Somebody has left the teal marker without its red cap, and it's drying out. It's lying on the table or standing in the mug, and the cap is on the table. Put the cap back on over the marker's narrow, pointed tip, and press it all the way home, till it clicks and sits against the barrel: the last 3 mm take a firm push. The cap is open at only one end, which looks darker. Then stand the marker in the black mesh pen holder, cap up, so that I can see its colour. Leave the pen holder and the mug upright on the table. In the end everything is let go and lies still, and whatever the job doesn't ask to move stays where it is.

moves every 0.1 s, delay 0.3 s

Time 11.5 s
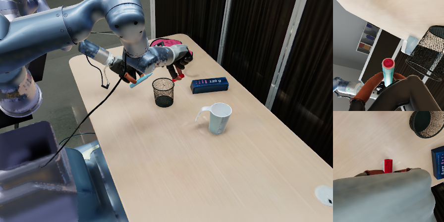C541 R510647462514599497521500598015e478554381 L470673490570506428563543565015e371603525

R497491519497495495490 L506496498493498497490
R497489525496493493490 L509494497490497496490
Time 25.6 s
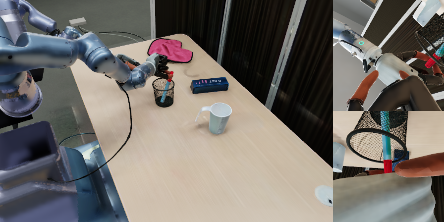C541 R504673501573569506479513597015e454597412 L473663496575462445565559548036e359608519

hold
hold
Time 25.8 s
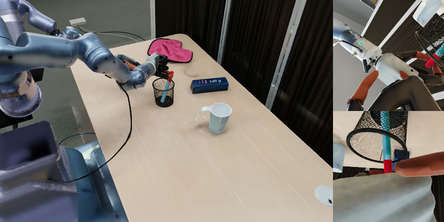C541 R504673501573569506479513597015e454597412 L473663496575462445565559548036e359608519

hold
hold
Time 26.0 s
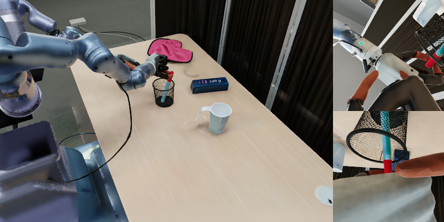C541 R504673501573568506479513597015e454597412 L473663496575462445565559548036e359608519

R500501499500500501536
R500501499500500501536
R500500500500500500523
R502495503501500499506
R502495503
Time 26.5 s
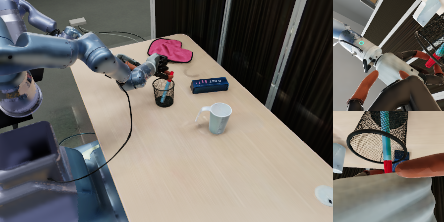C541 R503674501572569506479514597029e454597412 L473663496575462445565559548036e359608519

R501496502
R501497502
